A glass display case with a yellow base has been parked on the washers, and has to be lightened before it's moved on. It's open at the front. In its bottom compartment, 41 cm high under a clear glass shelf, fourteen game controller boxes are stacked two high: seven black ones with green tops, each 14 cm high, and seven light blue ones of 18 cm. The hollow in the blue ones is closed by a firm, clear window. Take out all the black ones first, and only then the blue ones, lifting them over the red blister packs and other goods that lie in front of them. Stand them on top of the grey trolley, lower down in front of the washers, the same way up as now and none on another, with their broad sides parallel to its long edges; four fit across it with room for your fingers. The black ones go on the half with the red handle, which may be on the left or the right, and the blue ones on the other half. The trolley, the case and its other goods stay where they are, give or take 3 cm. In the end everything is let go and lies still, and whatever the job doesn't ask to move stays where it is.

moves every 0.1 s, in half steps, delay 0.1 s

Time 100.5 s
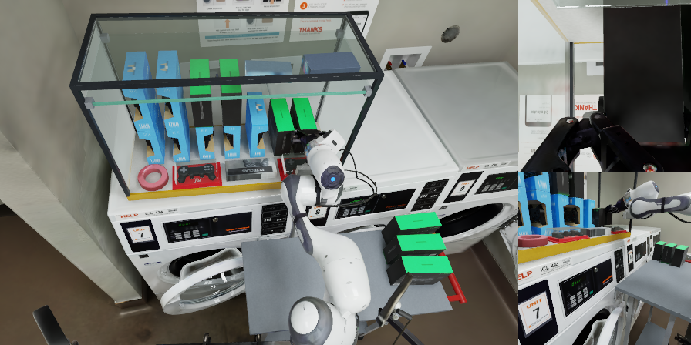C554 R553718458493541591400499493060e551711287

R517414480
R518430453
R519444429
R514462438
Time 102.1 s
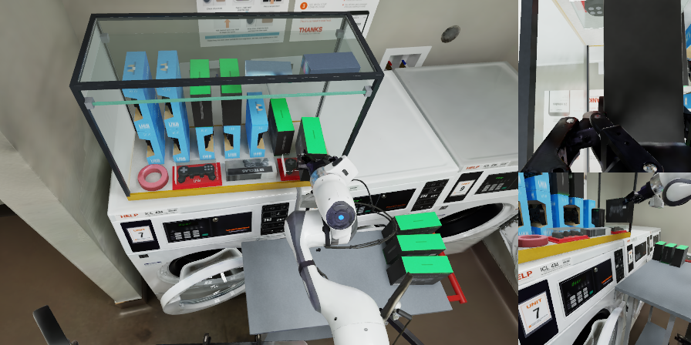C554 R554704417500544590400500500060e548694246

R496440421500522500490
R502444441500518497490
R508448438500524497490
R511450432500528497490
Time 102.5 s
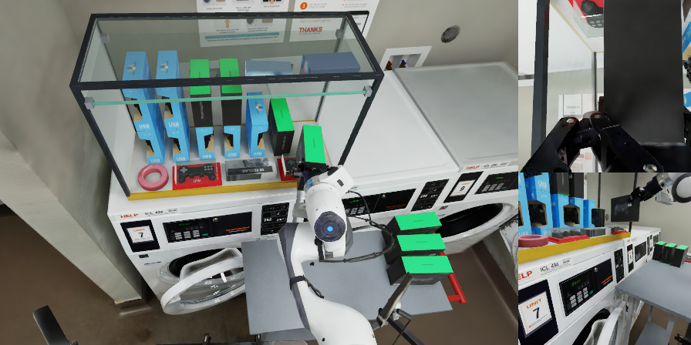C554 R552702405508547588400499509060e540689236

R511446429500530497490
R520452419501536496490
R530458415503540497490
R532462430504534496490
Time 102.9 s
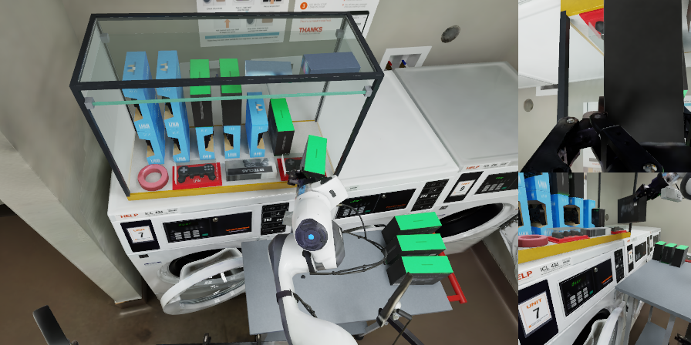C554 R551702394521551584403499525060e530685227

R542474435507534496490
R547484437507538496490
R545480449507532496490
R549490456507534496490
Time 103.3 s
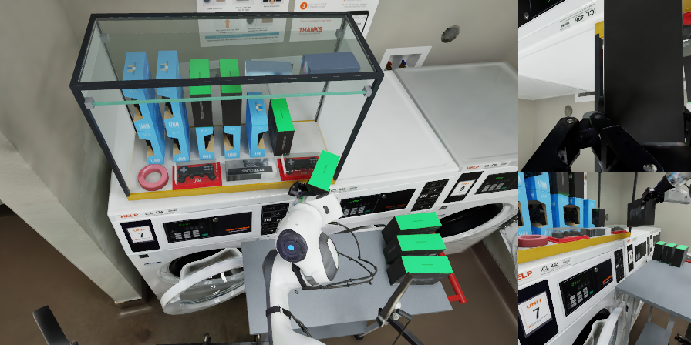C554 R556707384537552577410500544060e520683220

R553496466508536494490
R551492477508532494490
R554502488508534494490
R555506498506534494490
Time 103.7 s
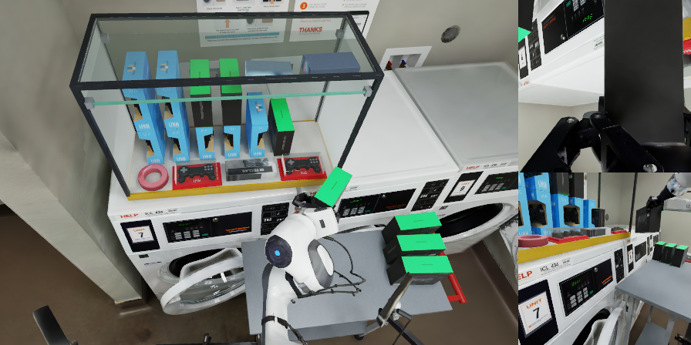C554 R562715377551553568420500559060e513682218

R555504504506534494490
R557508514507534493490
R557510522507534493490
R558514526507534493490
